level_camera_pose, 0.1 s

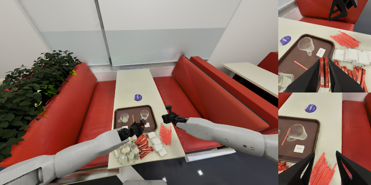R 234 699 420, -20 71 67, 96 0 28, 59. L 32 708 326, 61 59 53, 56 14 -81, 25. Base. Camera 847, 0 70 72, 100 0 0
R558675355480571567596500528059 L508677332561559553556514419025 B500500500

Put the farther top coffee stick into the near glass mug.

R558675355481571567596500528060 L505674336561551560564512424014
